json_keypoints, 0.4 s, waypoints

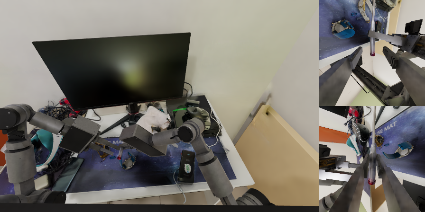R 447 157 203, 23 74 -63, 0 -65 -76, 13. L 419 185 223, -4 -76 -65, 1 -65 76, 44. Base. Camera 143 3 716, 74 1 -68, 1 -100 0
{"right": {"points": [419.5, 68.4, 278.1, 447.4, 168.2, 215.3, 447.3, 146.6, 189.9]}, "left": {"points": [423.9, 276.7, 300.2, 419.6, 164.3, 247.4, 419.0, 205.9, 198.2]}, "base": [0.0, 0.0, 0.000]}

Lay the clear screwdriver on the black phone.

{"right": {"points": [419.5, 68.3, 278.2, 447.3, 163.7, 210.2, 447.3, 150.8, 195.0]}, "left": {"points": [404.5, 256.9, 283.0, 412.6, 146.9, 227.6, 412.0, 184.6, 183.2]}}
